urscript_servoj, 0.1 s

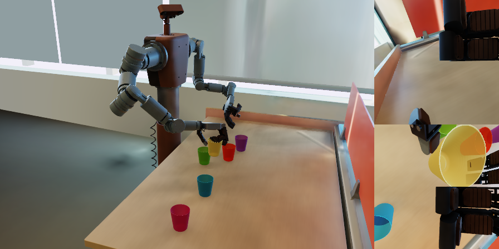R joints 152 -33 -20 82 -128 -38 2, 407 -311 165, 4 -13 -99, -91 -42 2, 65, tips -69 -65 113, -90 -144 119, -65 -153 116, -14 -82 62, 6 -92 53. L joints -81 -73 -124 77 -77 -107 -1, 362 368 87, 83 32 -46, 31 -95 -11, 146, tips -81 47 121, -118 210 87, -92 222 82, -12 83 61, 8 92 53. Torso joints 217. Base. Head -31 54. Camera 901 -1809 842, -37 86 -34, 92 39 0
servoj([2.6541, -0.5674, -0.3450, 1.4357, -2.2257, -0.6558, 0.0362]) # right
rq_move(141) # right
set_thumb([-0.069, -0.065, 0.113]) # right
set_index([-0.090, -0.144, 0.119]) # right
set_middle([-0.065, -0.153, 0.116]) # right
set_ring([-0.014, -0.082, 0.062]) # right
set_little([0.006, -0.092, 0.053]) # right
servoj([-1.4168, -1.2810, -2.1690, 1.3460, -1.3424, -1.8739, -0.0150]) # left
rq_move(2) # left
set_thumb([-0.081, 0.047, 0.121]) # left
set_index([-0.118, 0.210, 0.087]) # left
set_middle([-0.092, 0.222, 0.082]) # left
set_ring([-0.012, 0.083, 0.061]) # left
set_little([0.008, 0.092, 0.053]) # left
set_torso([0.217])
set_base([0.000, 0.000, 0.0000])
set_head([-0.5444, 0.9499])

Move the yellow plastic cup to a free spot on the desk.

servoj([2.6895, -0.6808, -0.3037, 1.3731, -2.2703, -0.5927, 0.1052]) # right
rq_move(191) # right
set_thumb([-0.070, -0.065, 0.113]) # right
set_index([-0.090, -0.145, 0.119]) # right
set_base([0.000, 0.000, 0.0049])
set_head([-0.5428, 0.9475])
